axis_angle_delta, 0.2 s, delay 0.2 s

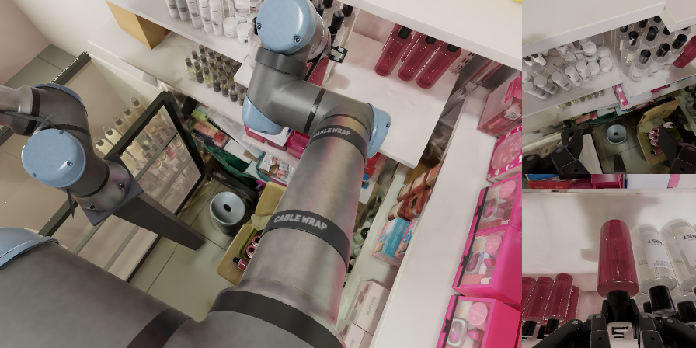R 617 113 165, 65 23 -72, -34 94 0, 28. L 371 365 302, 46 0 -89, 1 -100 1, 88. Camera 189 -182 645, 23 28 -93, 77 -64 0

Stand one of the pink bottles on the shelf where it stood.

right position: 0.8 0.3 -1.7; gripper: 0.0
